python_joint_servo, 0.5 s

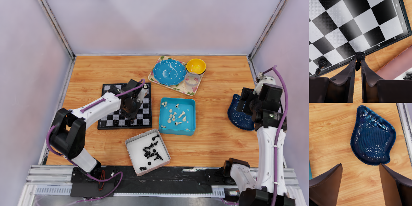R joints -15 52 56 -44 0 0, 254 -369 221, 73 -18 -65, -24 -97 0, 60. L joints -32 92 63 -44 -2 -5, 264 143 75, 26 -13 -96, -45 -89 -1, 9. Camera -169 11 958, 51 2 -86, 2 -100 -2
right.servo_j([-0.254, 0.913, 0.971, -0.770, -0.008, -0.001])
right.gripper.move(0.060)
left.servo_j([-0.559, 1.600, 1.092, -0.762, -0.039, -0.079])
left.gripper.move(0.009)

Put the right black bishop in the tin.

left.servo_j([-0.882, 1.383, 1.015, -0.885, 0.000, 0.046])
left.gripper.move(0.000)
